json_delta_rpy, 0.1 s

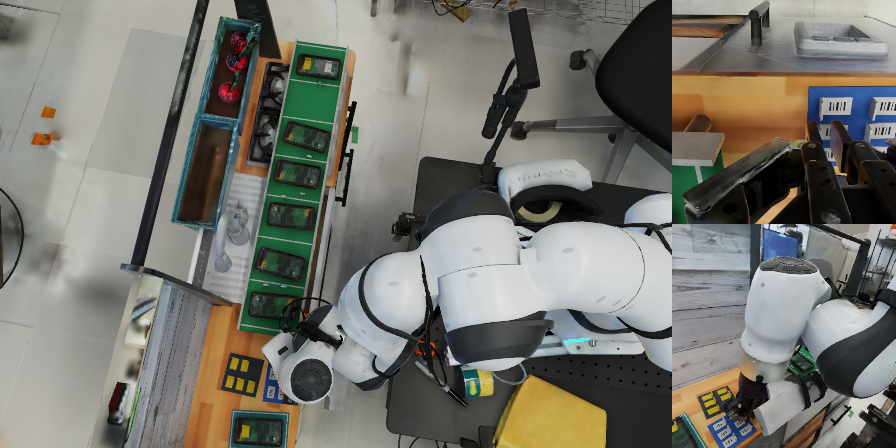R 549 245 39, 17 1 -99, -7 100 0, 15. Camera 455 201 1291, 5 -24 -97, -98 -19 0

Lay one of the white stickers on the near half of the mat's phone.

{"arm": {"position": {"x": -1.1, "y": 0.2, "z": -1.7}, "grip": 0.16}}
